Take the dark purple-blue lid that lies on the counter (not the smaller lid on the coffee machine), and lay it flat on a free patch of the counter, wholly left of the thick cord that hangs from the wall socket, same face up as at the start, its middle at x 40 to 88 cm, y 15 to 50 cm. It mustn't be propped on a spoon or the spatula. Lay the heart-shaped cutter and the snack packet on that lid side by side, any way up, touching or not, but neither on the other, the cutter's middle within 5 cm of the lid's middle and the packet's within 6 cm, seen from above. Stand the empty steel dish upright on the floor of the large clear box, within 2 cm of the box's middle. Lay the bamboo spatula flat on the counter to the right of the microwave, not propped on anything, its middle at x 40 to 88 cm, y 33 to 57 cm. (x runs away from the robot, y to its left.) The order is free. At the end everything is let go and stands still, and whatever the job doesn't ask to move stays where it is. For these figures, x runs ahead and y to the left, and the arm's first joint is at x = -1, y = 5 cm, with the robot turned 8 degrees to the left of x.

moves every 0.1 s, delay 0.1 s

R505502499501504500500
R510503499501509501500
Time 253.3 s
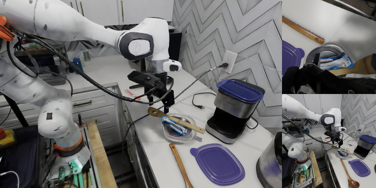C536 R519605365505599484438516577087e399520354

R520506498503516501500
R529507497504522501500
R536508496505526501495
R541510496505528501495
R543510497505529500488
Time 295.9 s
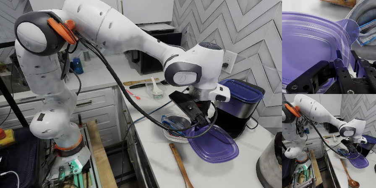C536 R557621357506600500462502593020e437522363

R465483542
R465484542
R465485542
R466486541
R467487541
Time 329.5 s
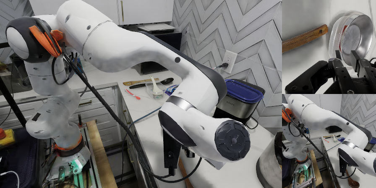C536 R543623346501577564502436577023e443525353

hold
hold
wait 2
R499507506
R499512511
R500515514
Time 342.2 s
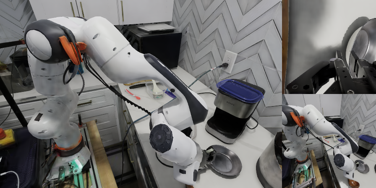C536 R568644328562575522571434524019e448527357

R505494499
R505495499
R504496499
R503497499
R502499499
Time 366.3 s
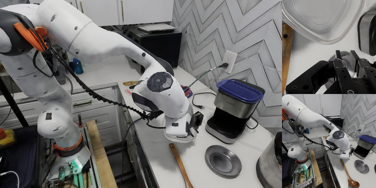C536 R557625349550584522577445534021e424519357

R518515460502503495500
R519509471501502496500
R520507475501502496500
R519506479501501496500
R518506480502501496500
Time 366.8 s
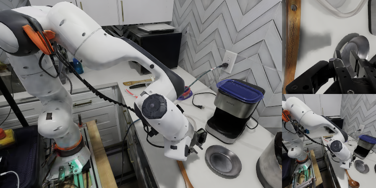C536 R558631335556580521575441529021e430520358

R517504482502500497500
R517503485502500497500
R516501488502499497500
R516500490502499498500
R515499491502499498500
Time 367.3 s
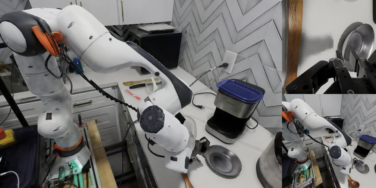C536 R559634329559579519574438526021e435522359

R515498492502499498500
R515498492502499497500
R515498492502499497500
R514497494502499498500
R514496497502498498500
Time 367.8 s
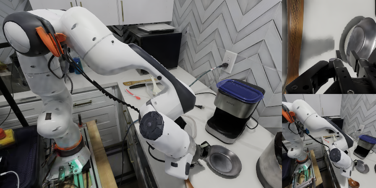C536 R560636325560578519574437525021e437522359

R513495499502498499500
R513495501502498499500
R513495501502498499500
R512495501502498499500
R511496500
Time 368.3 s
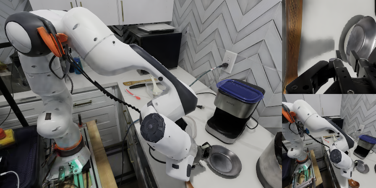C536 R561635325560577520573436525021e439523359

R507498499
R504499500
hold
hold
hold
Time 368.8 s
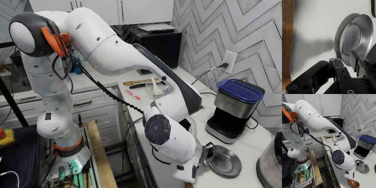C536 R563635325560577521573436526021e440523359

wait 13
R504506502
R508511504
R511515504
R511516502
R512517500
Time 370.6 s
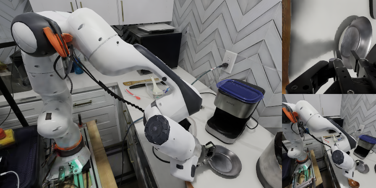C536 R564636327561576522573435523021e442524360

R514515499
R515514499
R515514499
R515514499
R515514499
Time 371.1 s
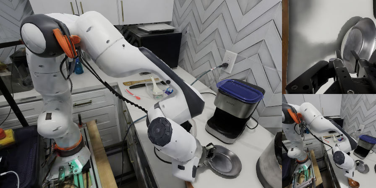C536 R566639327561576521573435523021e445525361

R513513499
R512511498
R510509497
R509507497
R508506497
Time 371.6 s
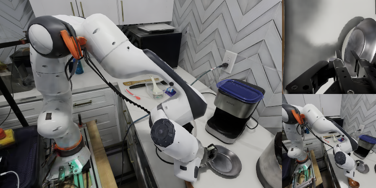C536 R568641328561577521573436523021e448526362

R507505497
R506505497
R504505497
R503503498
hold
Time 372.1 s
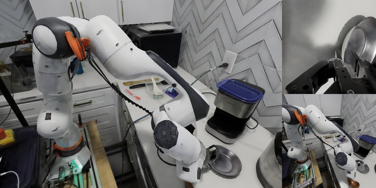C536 R569643327560577521573436525021e450527363

hold
R499498501
R499498501
R498498501
R498498501
R498498501
R498498501
R498498501
R498498501
R498498501
R498498501
R498499501
R498500501
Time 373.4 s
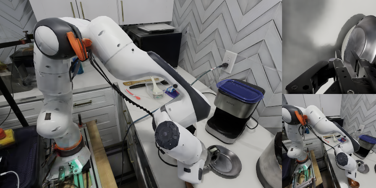C536 R570643327560577521572436526021e450528363

R498500501
R498501501
R498501500
hold
hold
hold
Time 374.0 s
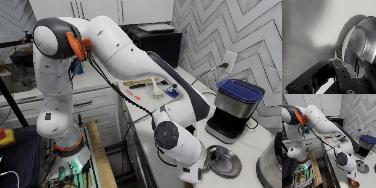C536 R569643327560577521573436525021e450527363

hold
R500500500500500500479
R500500500500500500479
R500499500500500500482
R500499500500500500492
hold
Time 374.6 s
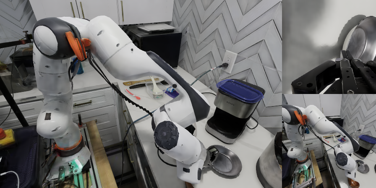C536 R569643327560577521573436525002e450527363

hold
R500487500
R500474500
R493465505500501501498
R486461509499503503498
R486471509499503502498
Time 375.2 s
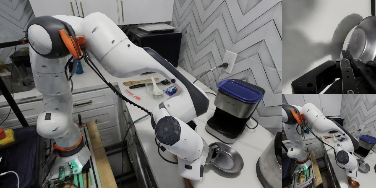C536 R569637328560577522573436526002e446526362

R489483507499503501498
R493494504
R496501499499502502498
R498503497498502502498
R500502497498502502498
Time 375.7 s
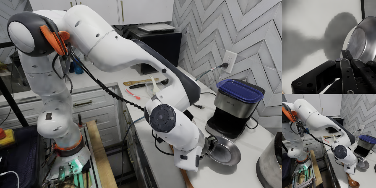C536 R566631330560577522573437525002e439523360

R501501497
R502500498
R502500499
R501501498
hold
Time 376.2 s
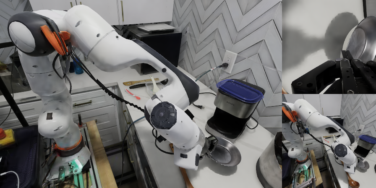C536 R566631330559578520574438525002e439523360

hold
hold
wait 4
R494493506499500501498
R487486513499500502498
R479478522499500503498
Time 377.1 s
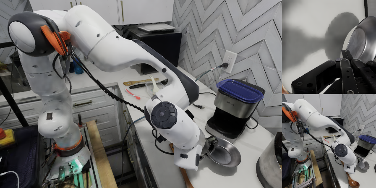C536 R566631329558579519575439526002e438522360

R472471531500499503498
R466469538501497503498
R462469540502496503498
R459473541502495503498
R458476539501494503498
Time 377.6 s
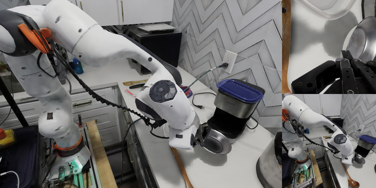C536 R559624339552584517578445530002e426520357

R456482539501492504498
R455486540501491505498
R455490540501490505498
R455493539500490505498
R456499538500490506498
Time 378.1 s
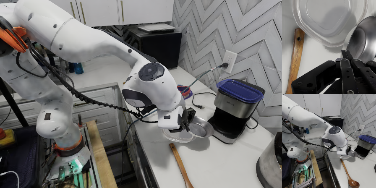C536 R547619354546586521577449539002e412519355

R458505536499491506498
R465517527499493506498
R473525518499495505498
R480523509500497503498
R488522504
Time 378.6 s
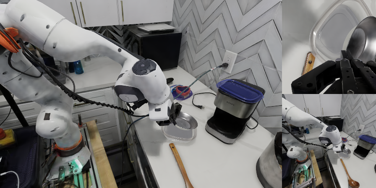C536 R536625365538589523576455547002e405519355

R494520502
R498520501
R499518500
R500516500
R500513500
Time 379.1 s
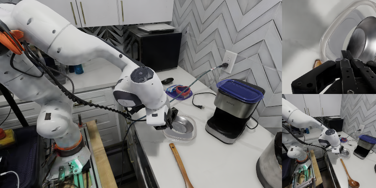C536 R534631365538590523576456547002e408519355

R500512501
R500512500
R500512500
R500510500
R500507500
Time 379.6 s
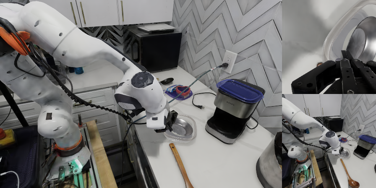C536 R535635365538590523576456547002e411519355

R500504500
R499502500
hold
hold
hold
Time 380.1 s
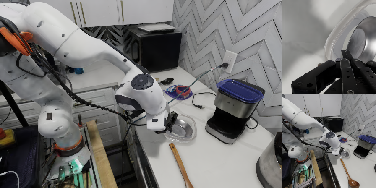C536 R535636365538589524576455548002e412519355

hold
hold
hold
hold
R500500500500500500514
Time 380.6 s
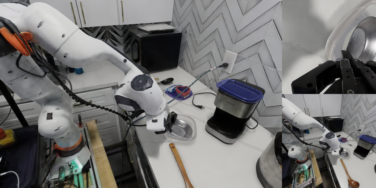C536 R535636365538589524575455548002e412519355

R500500500500500500511
R500500500500500500510
hold
hold
hold
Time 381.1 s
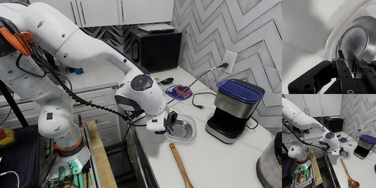C536 R535636365538589524575455548013e411519355

hold
R496490498
R492481496
R487467493500500501520
R481457491500501502520
R477447490501501502540
R475442489501501502540
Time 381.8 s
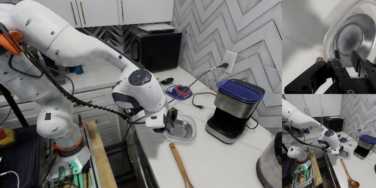C536 R533629363539589524575454549030e405519354

R476445490500501502540
R478451490500502502540
R483468493499502503534
R488483495499502503524
R491494496498502504515
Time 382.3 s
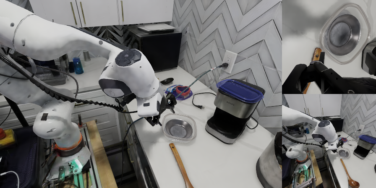C536 R528611361541587526573452548081e388522353

R494500496498502504506
R494501496498502505500
R494501496498502504500
R496500496498501503500
R498498497
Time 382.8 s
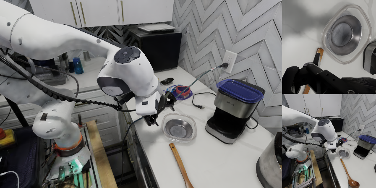C536 R526612361539589525575454548087e387523354

R499497498
R500498499
hold
hold
hold
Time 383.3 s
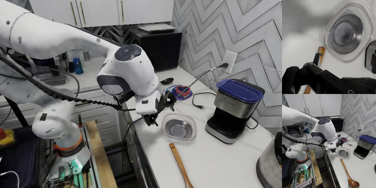C536 R526611360538589524576455548087e387523354

hold
hold
hold
hold
hold
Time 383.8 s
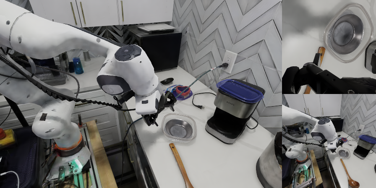C536 R526611360538589524576455548087e387523354

hold
hold
hold
hold
hold
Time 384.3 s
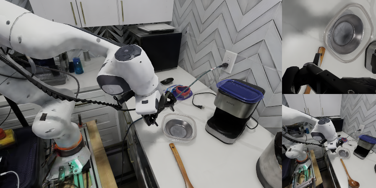C536 R526611360538589524576455548087e387523354

done
